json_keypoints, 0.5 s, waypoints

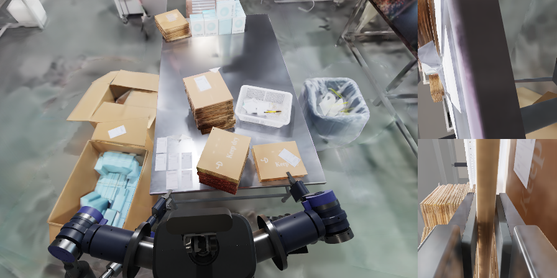R 403 -542 62, 96 29 -4, -5 0 -100, 9. L 335 234 -11, 81 -45 -37, -32 18 -93, 88. Camera -120 -28 1433, 52 -1 -86, -6 -100 -2
{"right": {"points": [288.3, -577.2, 66.9, 403.7, -542.5, 76.4, 402.3, -542.4, 47.1]}, "left": {"points": [237.6, 288.5, 33.8, 317.9, 244.2, -60.6, 352.4, 224.5, 39.5]}}

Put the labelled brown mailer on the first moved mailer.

{"right": {"points": [287.0, -569.4, 32.8, 402.5, -535.7, 37.0, 401.5, -535.6, 17.0]}, "left": {"points": [241.3, 287.6, 15.4, 326.9, 241.0, -72.7, 355.4, 223.9, 28.9]}}
